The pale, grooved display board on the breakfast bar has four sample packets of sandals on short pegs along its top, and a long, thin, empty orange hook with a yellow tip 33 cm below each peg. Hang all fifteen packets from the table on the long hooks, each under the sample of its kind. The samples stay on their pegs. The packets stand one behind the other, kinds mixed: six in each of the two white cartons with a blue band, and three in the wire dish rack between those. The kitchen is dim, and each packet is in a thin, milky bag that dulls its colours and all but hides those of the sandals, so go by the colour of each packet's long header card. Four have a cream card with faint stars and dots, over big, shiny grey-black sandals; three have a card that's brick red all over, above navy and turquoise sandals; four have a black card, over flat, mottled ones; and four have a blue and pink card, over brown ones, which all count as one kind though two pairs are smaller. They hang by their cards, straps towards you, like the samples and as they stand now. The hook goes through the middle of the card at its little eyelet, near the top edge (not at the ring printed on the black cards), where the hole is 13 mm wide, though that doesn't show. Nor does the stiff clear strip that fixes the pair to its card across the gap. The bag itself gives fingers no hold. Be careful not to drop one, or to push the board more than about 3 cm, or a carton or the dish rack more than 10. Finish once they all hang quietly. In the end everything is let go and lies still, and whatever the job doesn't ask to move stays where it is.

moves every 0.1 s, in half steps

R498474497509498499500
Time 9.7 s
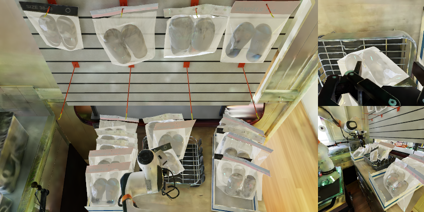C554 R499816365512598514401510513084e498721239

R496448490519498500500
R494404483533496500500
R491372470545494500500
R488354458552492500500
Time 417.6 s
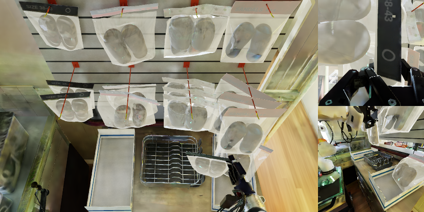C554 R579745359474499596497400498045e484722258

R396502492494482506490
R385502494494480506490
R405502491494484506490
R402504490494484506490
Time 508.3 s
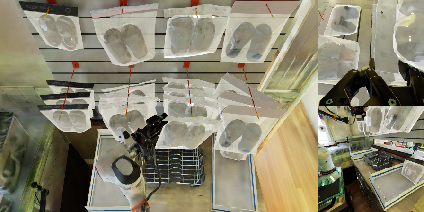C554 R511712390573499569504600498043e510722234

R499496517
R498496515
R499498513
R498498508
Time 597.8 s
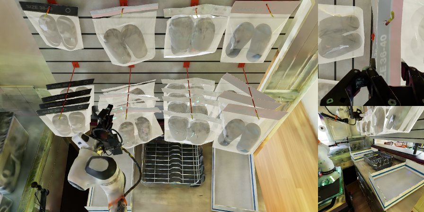C554 R452711402526500596502600500040e488722238

hold
R498500501500500500524
R498500501500500500524
R497500499500500500524
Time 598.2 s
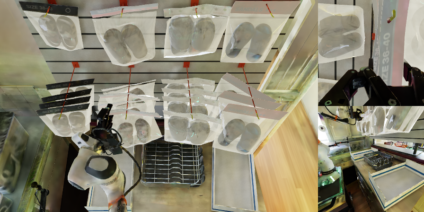C554 R452711402526499597502600500051e488722238

R500500500500500500517
R502504499500500500509
R502506499
R502508499
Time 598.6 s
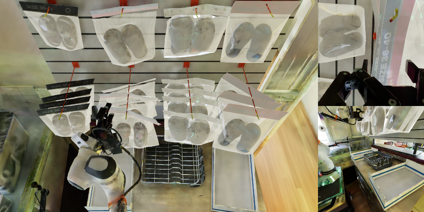C554 R451710402526499597502600501064e488722238

R502506499
R502506499
R501504497
R502504496
R502504496
R497504480
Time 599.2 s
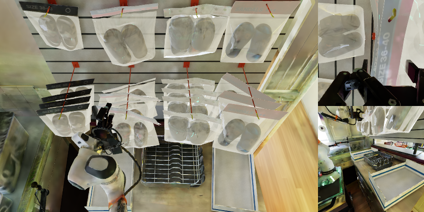C554 R451711403526499597502600500064e488722238

R493502467
R489494436
R490486412
R498488421
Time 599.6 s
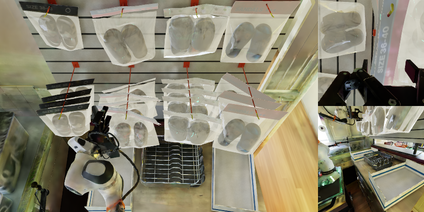C554 R448710397524498597501600502064e488723234

R513480414
R522474411496506498500
R524470410493506497500
R524466402495506496500
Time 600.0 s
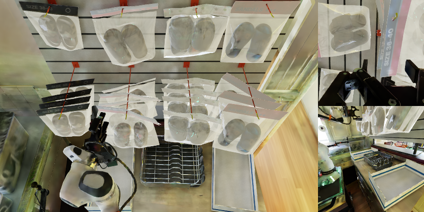C554 R448705386524498597501600502064e490726224

R524466402495506496500
R524470407493506497500
R524482429493506497500
R523488439493504497500
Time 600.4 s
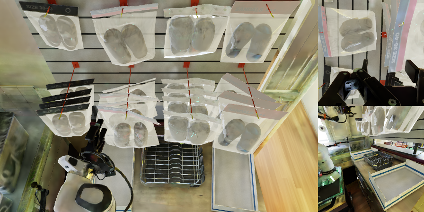C554 R449699374524496597501600503064e493729216

R522494448493504497500
R521496454492504498500
R520496457492504498500
R518498461492504498500
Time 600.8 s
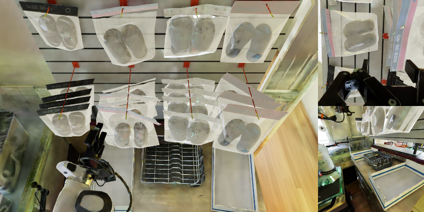C554 R449697369525496597501600504064e495731212

R517500466492504498500
R516500469492504498500
R515502472492504498500
R515502472492504498500
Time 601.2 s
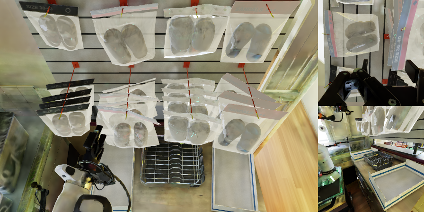C554 R450695365525496597501600504064e497732210

R515502474492504498500
R515506479491502496500
R514508484491502496500
R514510489492502498500
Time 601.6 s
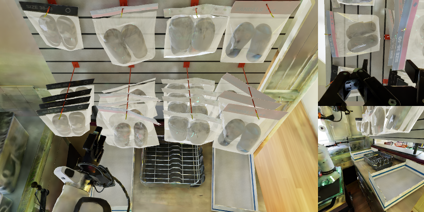C554 R450694364525496597501600504064e498733209

R514510492492502498500
R514510492492502498500
R514510492492502498500
R511506491493502497500
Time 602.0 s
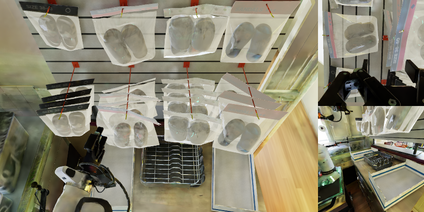C554 R451695363526498597501600502064e498733209

R506504494
R502502496
hold
hold
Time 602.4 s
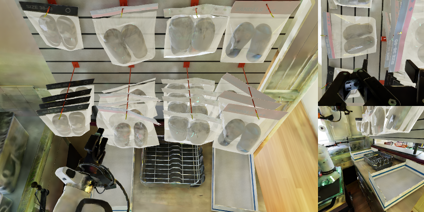C554 R452696362526499597502600500064e499733208

hold
hold
hold
hold
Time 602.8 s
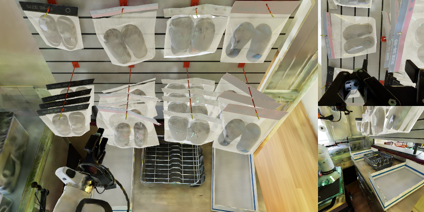C554 R452696362526499597502600500064e499733208

hold
hold
hold
hold
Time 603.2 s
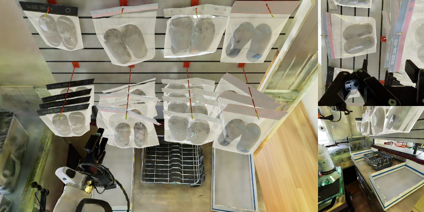C554 R452696362526499597502600500064e499733208

hold
hold
hold
hold
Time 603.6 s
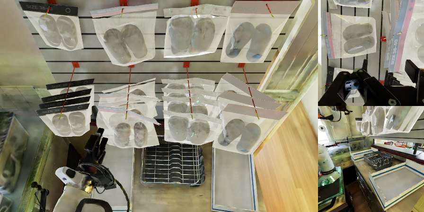C554 R452696362526499597502600500064e499733208

done
